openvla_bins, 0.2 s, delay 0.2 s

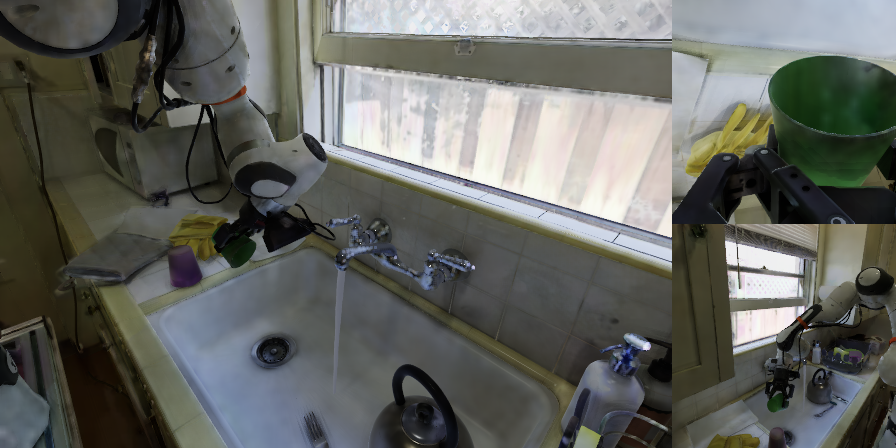R -253 48 844, -63 56 54, -51 23 -83, 68. Camera 547, 1 -89 -47

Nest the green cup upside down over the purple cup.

116 118 125 146 121 150 78
